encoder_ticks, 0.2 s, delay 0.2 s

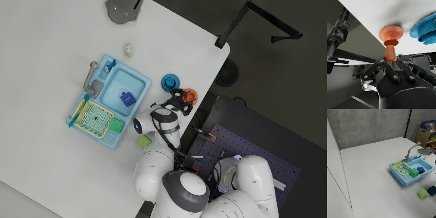R joints 37 46 -43 -140 -27 145 145, 322 -228 112, -41 -68 -61, 86 -51 -1, 41. Camera 391 -66 1319, 1 -4 -100, -88 -48 1
2473,2567,1562,455,1736,3694,3699,41

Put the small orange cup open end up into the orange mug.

2480,2576,1562,463,1740,3687,3705,1
